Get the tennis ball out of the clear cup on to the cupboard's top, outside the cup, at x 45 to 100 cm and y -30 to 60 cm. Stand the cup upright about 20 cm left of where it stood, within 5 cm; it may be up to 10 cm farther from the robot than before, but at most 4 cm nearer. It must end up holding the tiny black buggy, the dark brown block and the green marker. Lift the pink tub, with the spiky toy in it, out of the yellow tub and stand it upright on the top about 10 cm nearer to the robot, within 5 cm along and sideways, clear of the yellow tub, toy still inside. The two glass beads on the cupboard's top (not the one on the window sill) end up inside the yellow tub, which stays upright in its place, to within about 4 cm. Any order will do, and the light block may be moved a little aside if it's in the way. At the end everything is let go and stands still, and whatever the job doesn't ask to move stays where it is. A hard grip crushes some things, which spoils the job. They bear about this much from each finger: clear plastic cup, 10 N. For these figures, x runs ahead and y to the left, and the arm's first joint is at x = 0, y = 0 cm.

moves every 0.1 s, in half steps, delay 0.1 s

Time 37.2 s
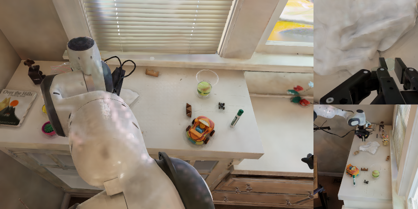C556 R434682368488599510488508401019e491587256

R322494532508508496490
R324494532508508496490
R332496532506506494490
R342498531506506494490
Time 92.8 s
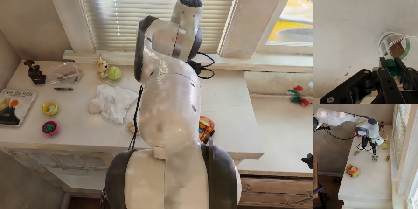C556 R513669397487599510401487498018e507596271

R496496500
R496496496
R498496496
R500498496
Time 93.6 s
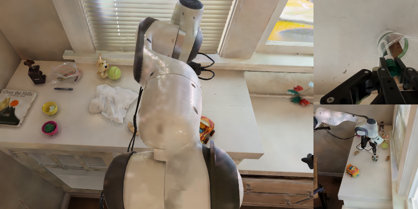C556 R512669397486598512401487496018e507594270

hold
hold
R502500502498500500514
R502500502498500500514
R502500502498500500514
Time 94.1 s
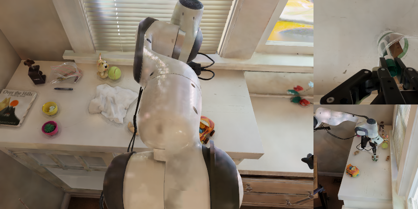C556 R512669397486598512401487496025e507594269

R500500502498500500506
R502482500
R506462498
R510434490
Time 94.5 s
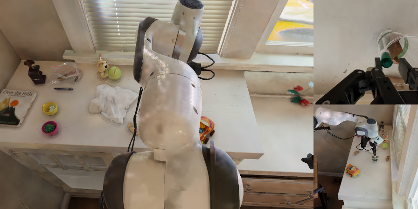C556 R513668397486598513401487496032e507594269

R513414485
R520408459498500500521
R527410435498500500521
R534426412496500500540
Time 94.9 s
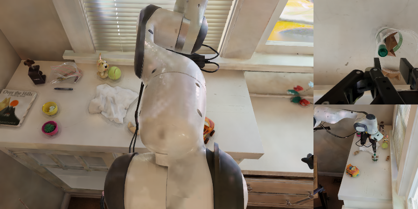C556 R514655395485598514401486495044e508591266

R535440392494500498534
R529462395494500498535
R520476407494498498526
R509490430494498496517
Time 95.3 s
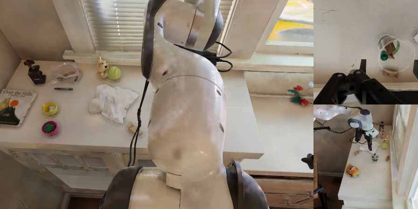C556 R519646384484598514401484496080e510584258

R506502452496498496508
R504506468496498494500
R505508480496498494500
R507506486498498494500
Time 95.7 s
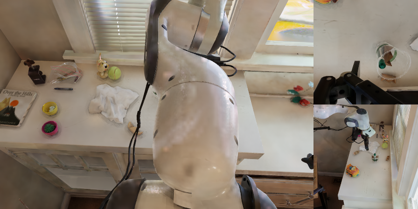C556 R519646380483598512401483496088e511581253

R509504488498498494500
R506502490
R502500492
R500498496
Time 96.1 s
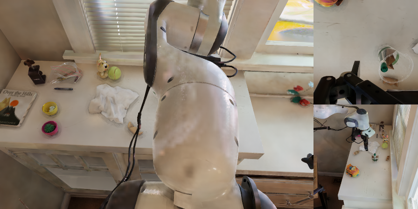C556 R520647379485598511401486495088e511581252

hold
hold
hold
R500502504
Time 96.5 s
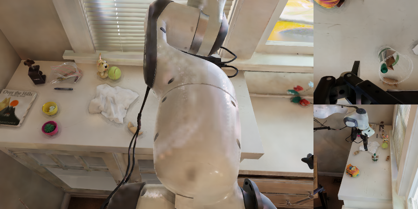C556 R520646378486598511401486495088e511581252

hold
hold
hold
hold
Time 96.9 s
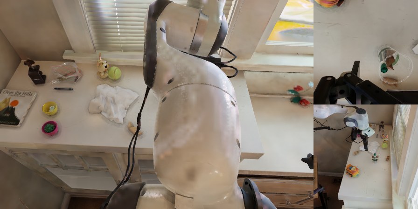C556 R520647378486598512401486495088e511581252

hold
hold
hold
hold
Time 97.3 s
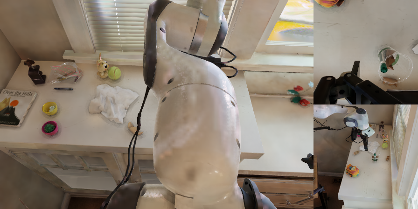C556 R520647378486598512401486495088e511581252

hold
hold
hold
hold
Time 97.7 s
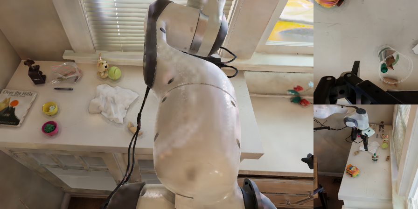C556 R520647378486598512401486495088e511581252

hold
hold
hold
hold
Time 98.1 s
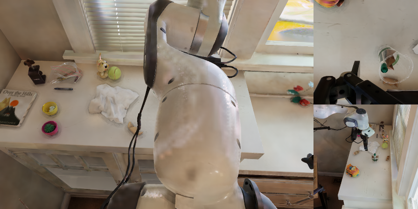C556 R520647378486598512401486495088e511581252

done
